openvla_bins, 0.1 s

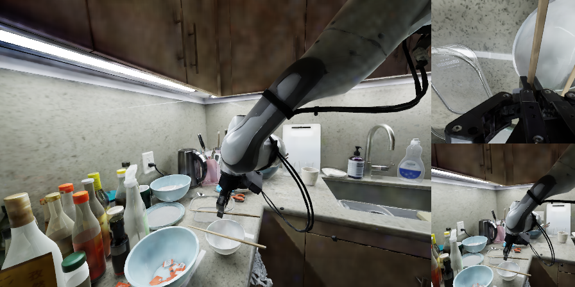R 18 247 521, -21 95 23, -32 16 -93, 6. Camera 571, -5 -99 -15

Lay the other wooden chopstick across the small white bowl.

128 132 125 129 129 129 1
